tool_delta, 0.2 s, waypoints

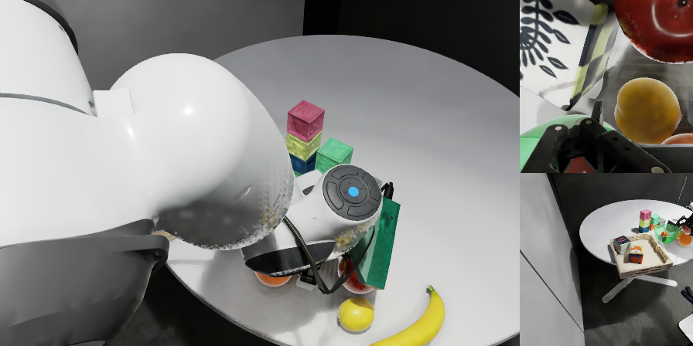R 92 715 476, -4 92 38, -29 35 -89, 80. Camera 746, 0 73 69, 100 0 0

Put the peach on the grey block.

R500503502500500500500
